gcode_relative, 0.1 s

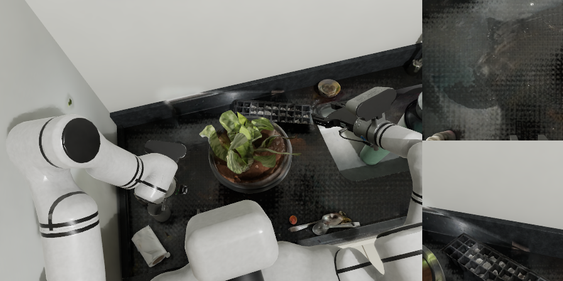R 413 -323 241, 77 23 -59, 29 -96 2, 62. L 321 148 138, 30 7 -95, -30 -94 -16, 26. Camera 1 1 960, 49 1 -87, -18 -98 -11

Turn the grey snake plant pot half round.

T1 G91 G1 X-5.1 Y1.4 Z-1.0 A0.0 B0.4 C0.5 S62.0
T2 G91 G1 X8.5 Y1.9 Z5.2 A0.2 B-1.2 C-1.4 S25.9
